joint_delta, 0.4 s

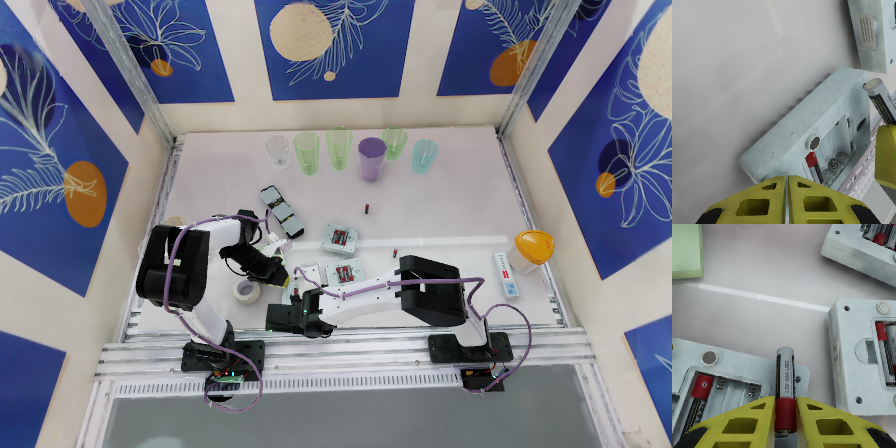R joints 85 118 79 -43 44 72, 151 81 55, 70 3 -71, 15 -98 11, 9. L joints -10 95 43 -50 40 20, 176 160 39, -27 -60 -75, -32 -68 66, 0. Camera -203 24 971, 52 -1 -86, -3 -100 -1

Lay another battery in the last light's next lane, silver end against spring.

R536555572457571673491 L502511498502480504500
